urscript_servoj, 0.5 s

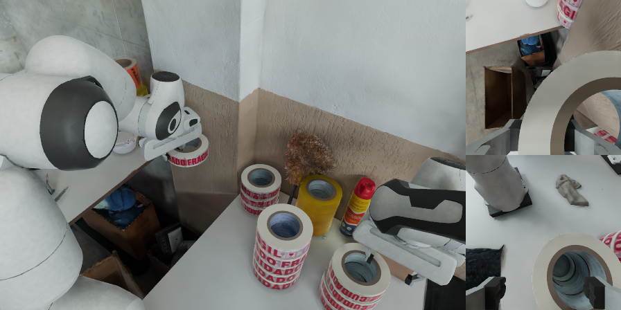R joints 10 -21 -6 -160 6 123 -113, 306 -266 219, -27 10 -96, 37 93 0, 77. L joints 0 3 5 -133 8 140 -10, 524 366 244, 7 10 -99, 82 -57 0, 34. Camera -126 -6 873, 73 19 -66, 26 -97 0
servoj([0.1709, -0.3749, -0.1095, -2.7917, 0.1028, 2.1503, -1.9675]) # right
rq_move(4) # right
servoj([0.0012, 0.0504, 0.0945, -2.3219, 0.1394, 2.4432, -0.1807]) # left
rq_move(145) # left

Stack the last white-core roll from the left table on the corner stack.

rq_move(0) # right
servoj([-0.1490, -0.0439, -0.0782, -2.5006, 0.2318, 2.5044, -0.5822]) # left
rq_move(255) # left
